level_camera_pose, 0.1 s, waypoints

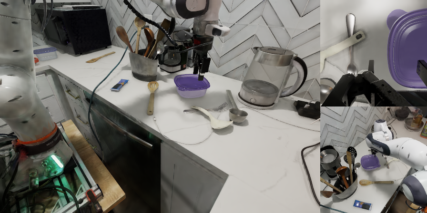R 166 287 641, -1 100 -1, -11 1 99, 62. Camera 413, 0 58 82, 100 0 0
R541572410499600499489501599062

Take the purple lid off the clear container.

R543579411500600500484500599036
